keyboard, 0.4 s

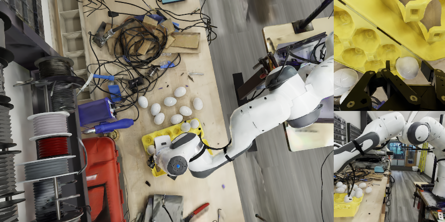R -54 1213 5, -28 95 16, -55 -2 -83, 62. Camera 1263, 0 99 16, 100 0 0

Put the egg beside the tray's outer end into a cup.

> a1 x32
